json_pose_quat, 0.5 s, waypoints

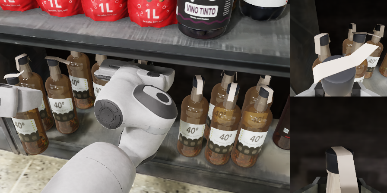R 679 113 222, 98 -3 -20, -3 -100 0, 29. L 483 397 233, 85 -3 -52, -4 -100 0, 29. Camera -23 -55 719, 74 17 -65, 22 -97 0
{"right": {"position": [0.679, 0.113, 0.222], "rotation": [0.009, 0.774, -0.013, 0.633], "gripper": 0.029}, "left": {"position": [0.483, 0.397, 0.233], "rotation": [0.009, 0.872, -0.016, 0.488], "gripper": 0.029}}

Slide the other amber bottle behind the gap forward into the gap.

{"right": {"position": [0.681, 0.114, 0.230], "rotation": [0.012, 0.772, -0.016, 0.635], "gripper": 0.000}, "left": {"rotation": [0.008, 0.873, -0.016, 0.488], "gripper": 0.000}}
